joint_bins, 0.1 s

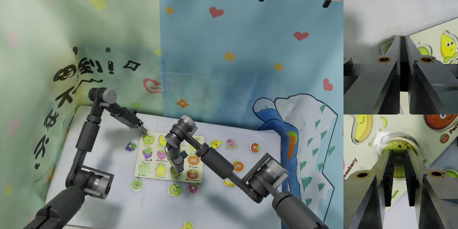R joints -37 109 40 -62 26 108 108, 435 30 48, 6 -5 -100, -79 -61 -2, 11. L joints -131 -98 101 -64 -31 97 -4, 615 189 24, 0 -50 -87, -26 -84 48, 0. Camera -11 32 1316, 49 2 -87, 7 -100 1

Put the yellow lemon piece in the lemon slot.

130 127 125 130 134 127 132 19 128 128 128 128 128 128 128 0
